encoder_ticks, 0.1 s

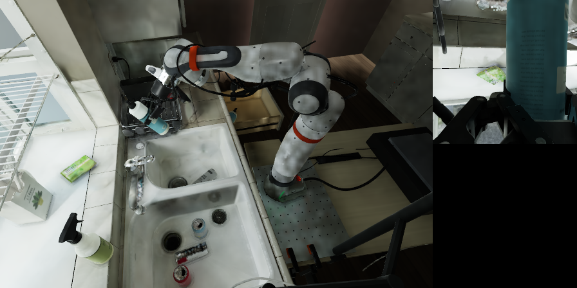R joints -38 -8 8 -117 52 124 -70, 593 -178 271, 61 36 -70, -34 92 18, 53. Camera 398 486 900, -9 -61 -78, -99 15 0
1618,1956,2143,714,2635,3460,1247,53

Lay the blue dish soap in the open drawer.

1555,1877,2149,650,2463,3499,1461,12
